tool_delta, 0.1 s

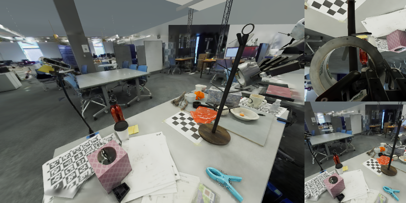R 396 113 387, -76 63 17, -23 0 -97, 16. Camera 479, -3 46 89, 100 6 0

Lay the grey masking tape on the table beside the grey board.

R493501493500500500485
